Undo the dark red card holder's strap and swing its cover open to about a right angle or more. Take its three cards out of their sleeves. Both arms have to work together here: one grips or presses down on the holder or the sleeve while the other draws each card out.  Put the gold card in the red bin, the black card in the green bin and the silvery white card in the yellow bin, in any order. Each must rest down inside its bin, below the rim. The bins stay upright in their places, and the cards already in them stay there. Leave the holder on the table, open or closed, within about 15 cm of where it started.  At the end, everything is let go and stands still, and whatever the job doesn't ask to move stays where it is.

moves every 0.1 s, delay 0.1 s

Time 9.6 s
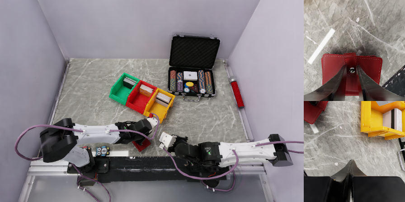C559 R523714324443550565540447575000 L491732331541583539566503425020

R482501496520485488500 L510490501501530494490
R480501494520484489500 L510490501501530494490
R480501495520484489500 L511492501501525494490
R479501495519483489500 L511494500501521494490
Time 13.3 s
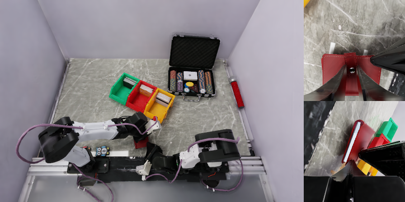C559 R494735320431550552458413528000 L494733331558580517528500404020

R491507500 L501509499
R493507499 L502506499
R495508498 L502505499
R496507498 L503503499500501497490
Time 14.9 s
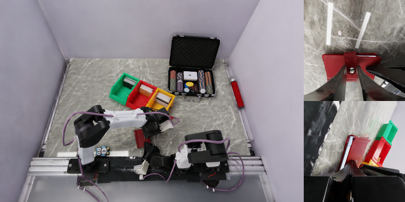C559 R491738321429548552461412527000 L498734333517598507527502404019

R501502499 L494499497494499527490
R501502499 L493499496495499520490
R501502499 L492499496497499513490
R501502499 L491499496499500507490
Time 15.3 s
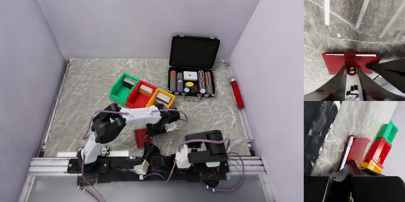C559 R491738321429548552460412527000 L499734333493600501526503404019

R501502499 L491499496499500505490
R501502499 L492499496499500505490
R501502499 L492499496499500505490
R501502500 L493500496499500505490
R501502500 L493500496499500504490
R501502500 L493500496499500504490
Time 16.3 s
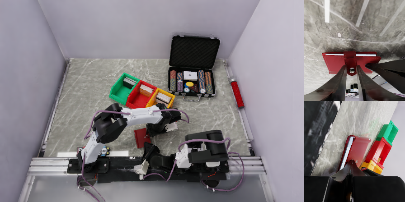C559 R491738321429548552460412527000 L499734334491600501527504404019

R501502500 L494500497499501503490
R501502500 L494500497498501503490
R501502500 L494500497498501502490
R501502500 L494500497498501502490
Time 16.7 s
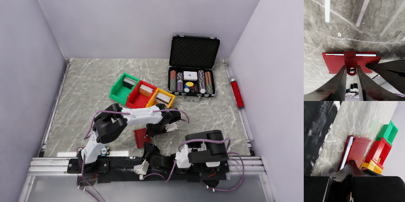C559 R490738321429548551460412528000 L499734333490600502527504404019

R503502501 L497500498
R505502502 L498501498
R505502502 L498501499
R505502503 L498501499
R505502503 L498501499
R505502502 L498501499
R505502502 L498501499
R505502502
R504502502
R503492500501501499540 L498500500500500501525
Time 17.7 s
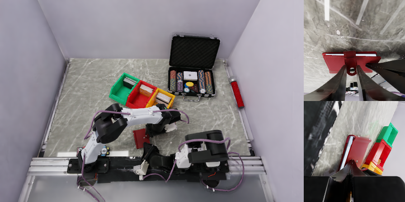C559 R490738320428548550460413528000 L498734333489599501527504404019

R502482498501501499540 L498500500500500501525
R502473497501501499540 L497488500500500501522
R505477493500499495514 L506477505502500496500
R511478496501499497510 L508471508504495495500
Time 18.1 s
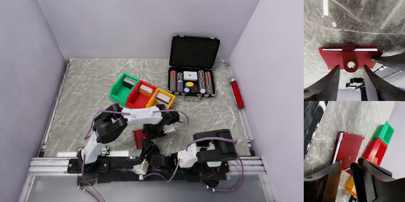C559 R490733319428549550460413528043 L494734332484599499526503403043

R516477499501499501505 L509466512505491495500
R513483498502500504500 L510469514508483494500
R510492495502500504500 L509475516509477495500
R501498493503500505500 L508481518511472495500
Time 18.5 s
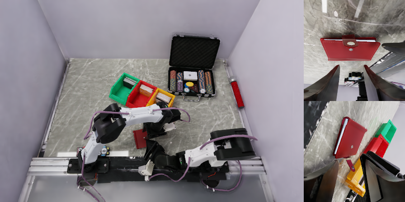C559 R497732318431554548454416528050 L494729331481598498530503405043

R493496493502501508500 L513484523514470494500
R489494497502501510500 L515486525515469493500
R485489499502502512500 L516488525516469494500
R484490499501501512500 L515491525516468494500
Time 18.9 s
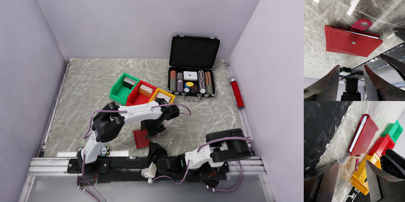C559 R500736317433556548451417527050 L493726332479598498551509414043

R485493498501500511500 L515492526516468495500
R487494497500499509500 L515494526516468495500
R489493497500499507500 L515495526517468496500
R490494496499498506500 L514497526517468496500
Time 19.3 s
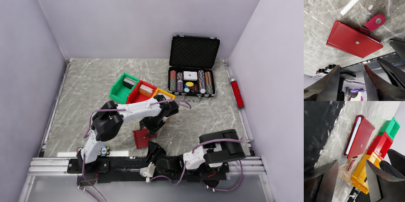C559 R499736318432552551456415527050 L493724334478598500568516429043

R491494496499498505500 L514499525516468497500
R491494496499498505500 L514500525516467497500
R491494496499498505500 L514500525516467497500
R490494496499498505500 L514501525516467497500
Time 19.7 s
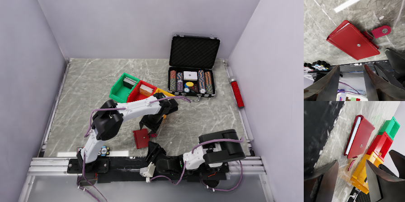C559 R499736318431551551456414527050 L493723336475597503583522450043

R491494496499498505500 L514502524516468497500
R492494496499498504500 L515504524517468497500
R493494497500498504500 L516505524517468497500
R493494497500498503500 L517507524517468497500
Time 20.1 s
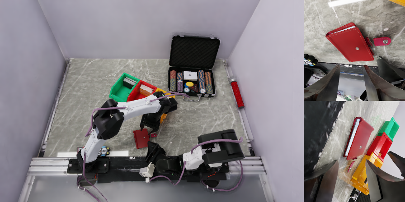C559 R498736317430551551457414527050 L493724337472596503593528475043

R494494497500498503500 L517507525517468497500
R495494498 L517508525517468497500
R496495499 L517508524517468498500
R497495500 L516506523515475497500
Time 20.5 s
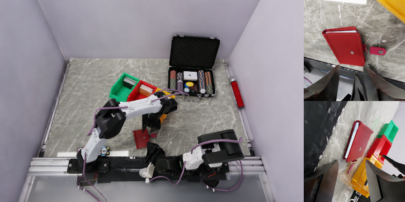C559 R497736316429550549458414528050 L495726338468595503595532504043

R498495501 L514503523513482497500
R499495501 L512501522511489496500
R499495502 L512500522510492496500
R499496502 L512500522509494496500
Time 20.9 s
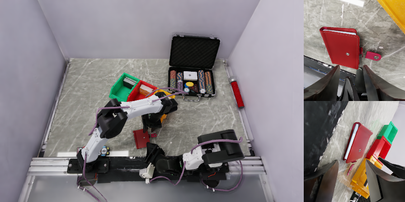C559 R496736316428550548458414527050 L495727338466594503593533518043

R499496502 L511500522509495496500
R499496502 L510501519508496496500
R500497502 L507501513506498497500
R500497502 L506502508504499497500
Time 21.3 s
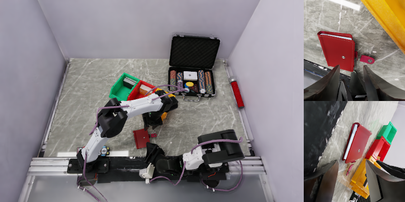C559 R496735316428550548458413527050 L497727342467594506592530525043

R500498502 L505501504
L503501501
hold
hold
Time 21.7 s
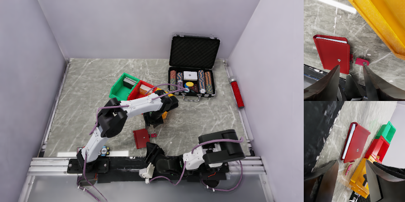C559 R496735316428549548459413527050 L499728344470595509593527526043

L499500498
L499500498
L498500498
L498499498
L499500498
L499500498
L499500498
L499500498
L499500498
L499500498
L499500498
L499500498
L499500498
L499500498
R498502502 L499500498499501501460
R496502504 L499500498499500501460
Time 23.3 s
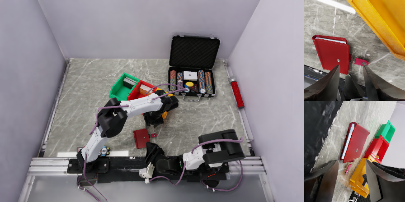C559 R496734316428549549459413526050 L499728344470595509593527527043

R493502507 L499499498499501501469
R492504508
R491505507
R490504505
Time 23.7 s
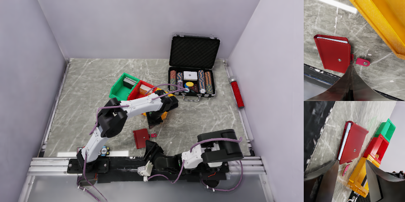C559 R495734319429548551460413527050 L498728344469595509592528526000

R491499502499497500500
R491495501499497501500
R492492502499497501500
R493490504 L502500501
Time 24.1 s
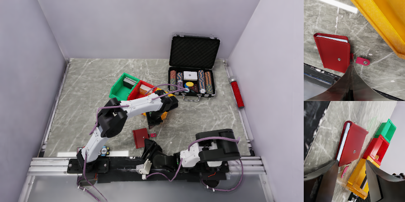C559 R493734321429549551459413527050 L498727344469595509592528526000

R492484505 L502500501
R491481503 L502500501
R490482500499497499500 L495506499
R490486498499497498500 L488511498
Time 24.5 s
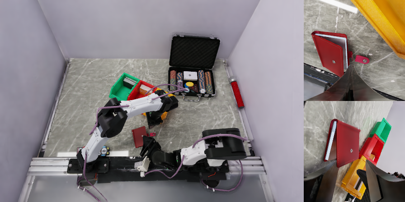C559 R491730323428547551461412527050 L498727343469595509592528526000

R491493496499497496500 L482517496
R491497495500497496500 L479517496
R489498494500497496500 L485510501504499495500
R487496494499498497500 L490505505505498493500
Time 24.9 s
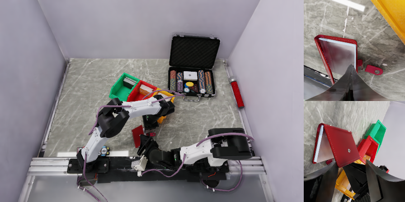C559 R488724323428547551461412527050 L491735340463593505591535523000

R483496493 L495504507505498493500
R481498492 L497506507505499494500
R478503489499498498500 L499506506504499495500
R477507488499498497500 L500505506504499495500
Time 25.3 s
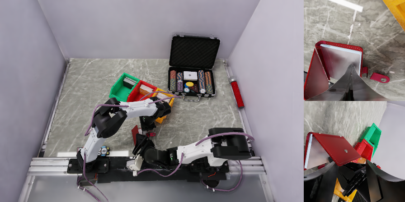C559 R482720322427547550462412527050 L489738340466594506592532524000

R476509488499499497500 L500505506503499496500
R475508488 L500505506503499497500
R476513489 L500505506503499497500
R478518489 L499505506503498497500
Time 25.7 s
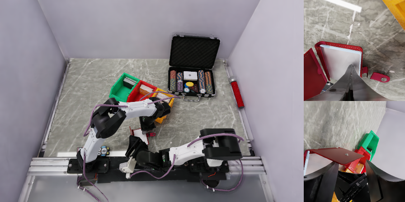C559 R475721320427548549460412526050 L489738340467594507592531524000

R485526491 L498494505503498497500
R488529492 L496483504503498497500
R492525494 L489477500504498492500
R493519495499500504500 L484472497505499489500
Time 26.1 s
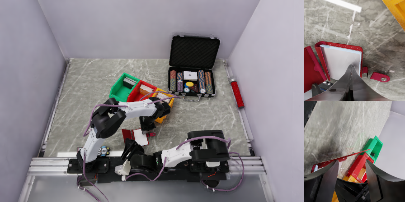C559 R470728319430551550456414526050 L489737340467594507592530524000

R493513495499500505500 L480471494506499487500
R494509494499500505500 L488477498506499487500
R497508495499500504500 L492488499505500487500
R498507495499500503500 L493496500504500488500
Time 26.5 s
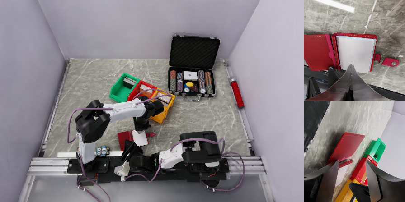C559 R469732319429550550457414526050 L483729337476597510595521525000

R499507495 L492498499504500489500
R500509495 L494495501505500489500
R501510495 L497493502505500488500
R501510495 L497495502505500489500
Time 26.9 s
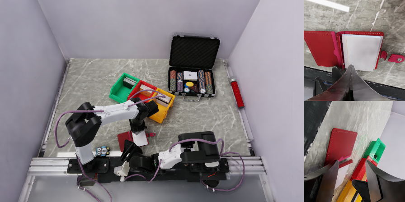C559 R468732318429549550458413526050 L480729336482598511596515525000

R501509495 L495496501504500489500
R502509495 L497497502504499491500
R502508495 L499497503504499492500
R502508496 L502497505504499494500
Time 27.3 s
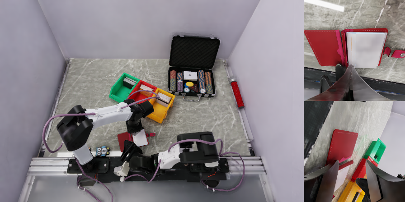C559 R468733318429549550458413526050 L477728334488599512597508524000

R503508495 L502499504503499495500
R503509495 L502499504502499496500
R503508496 L501499504502499496500
R504507498 L501499503502499497500
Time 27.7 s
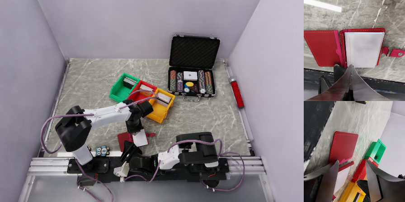C559 R467733318428548550459412526050 L478728335491599513597506524000

R503504500 L501498503502500498500
R502502501 L501499502
R502502500
R502502500
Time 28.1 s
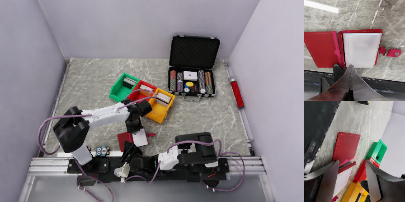C559 R468735317428548550460412527050 L478727335494599515597502525000

R502502500
R502502500
R502502500
R502502500
R502502500
R502502500
R501502500
R501502500
R501502500
R501502500
hold
R501502500
R501502500
hold
R501502501
R501495498500500499484
R500489496500500499484
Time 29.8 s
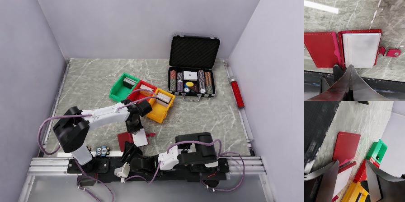C559 R468735317428548550460412527050 L478727336494599515597502525000

R509481498500500499488 L495505502
R514468500499501503500 L490510505
R526466504499501505500 L491513505
R533468506499501507500 L497513505
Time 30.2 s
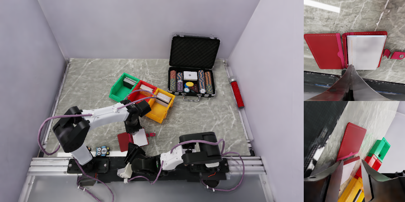C559 R473734317431553550454415526034 L476729335492599514597504525000

R526477505500500507500 L504508505502500498500
R526484507500500506500 L506509504502500498500
R522485507500500506500 L505510503
R520484508499500507500 L504511503
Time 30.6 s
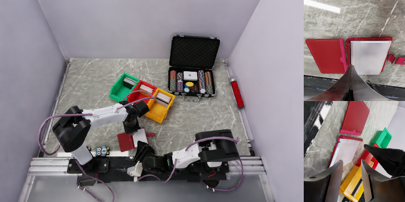C559 R486732318432554550453416527034 L475732336493599514597504526000

R514484507499500509500 L504509502
R507486506499500510500 L505505503
R505491505499499509500 L505503503
R501490504499499509500 L504503502
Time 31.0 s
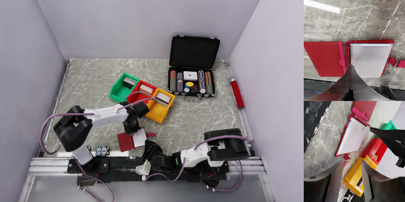C559 R495733319433555550452417527034 L475734336493599514597503526000

R496485504499499511500 L503503502
R491484503499498511500 L503503502
R489486502499498511500 L503502501
R488488501500498511500 L502501501
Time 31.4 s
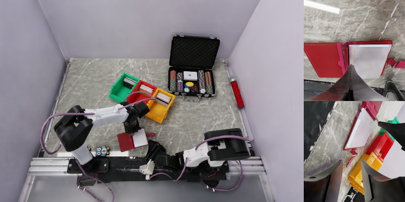C559 R499735320434555551452417527034 L475734336493599515597503526000

R488490500500498510500
R488491500500498509500
R487489501500498508500
R486486501500498509500
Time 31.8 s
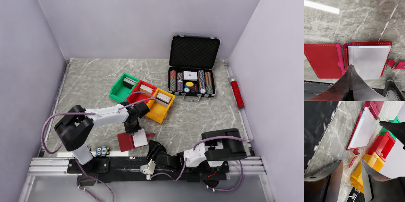C559 R499736320433554550453416528034 L475734337493599515597503526000

R486486500500498508500
R487486500500498508500
R488487501500498507500
R489488501500499507500
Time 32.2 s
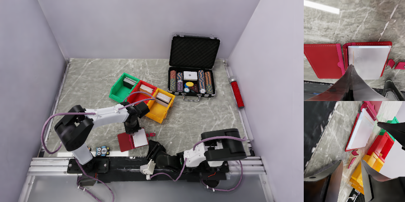C559 R499736320432553550454415528034 L475734337493599515597503526000

R491490501500499505500
R493492499500499504500
R495495499
R496496500
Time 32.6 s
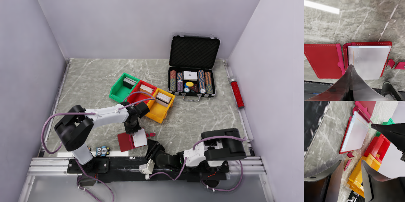C559 R496734321429550549458413527034 L475734337493599515597503526000

R497497500
R498498500
R498498500
R498498500
R498498500
R499498500
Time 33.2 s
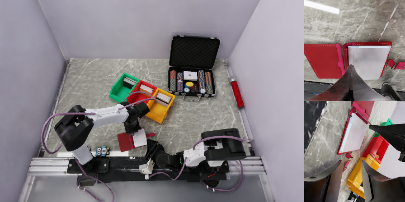C559 R496733320428549549459413527034 L475734337493599515597503526000

hold
hold
hold
R501502500
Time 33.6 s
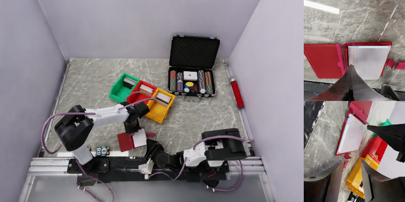C559 R495733320428549549460413527034 L475734337493599515597503526000

R501502500
R501502500
R501502500
R501502500
R501502500
L501503500
L502505500
L502508500
L502511500
